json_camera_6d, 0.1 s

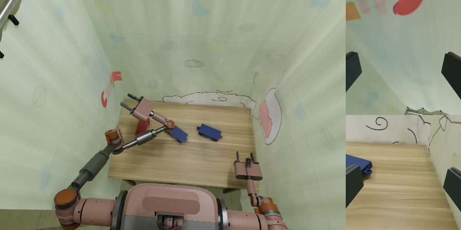R 440 243 1247, 9 -69 72, 100 7 -5, 78. L -267 -87 1163, -87 -49 -7, -32 67 -67, 78. Camera 1399, 1 -43 -90
{"right": {"position": [0.440, 0.243, 1.247], "rotation": [0.016, -0.718, -0.696, 0.996, 0.073, -0.053], "gripper": 0.078}, "left": {"position": [-0.267, -0.087, 1.163], "rotation": [-0.372, 0.561, 0.739, -0.320, 0.670, -0.670], "gripper": 0.078}}

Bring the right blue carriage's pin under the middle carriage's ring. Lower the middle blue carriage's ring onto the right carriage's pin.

{"right": {"position": [0.440, 0.243, 1.247], "rotation": [0.014, -0.717, -0.697, 0.996, 0.072, -0.054], "gripper": 0.078}, "left": {"position": [-0.236, -0.105, 1.151], "rotation": [-0.652, 0.366, 0.664, -0.318, 0.663, -0.678], "gripper": 0.078}}
